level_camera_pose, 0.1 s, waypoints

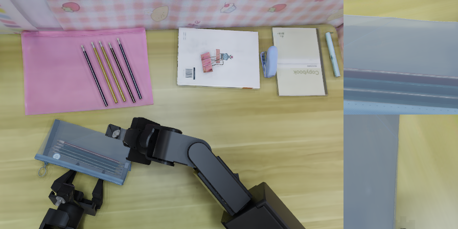R -86 610 48, -65 74 17, 25 0 97, 0. L -171 610 -38, 23 48 85, 96 0 -26, 65. Camera 624, 6 98 18, 100 -6 0
R479652262435574517525500597000 L457652241523548585596500474065

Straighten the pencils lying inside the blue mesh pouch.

R478646262434573517525500597000 L456652237525548584596499472066
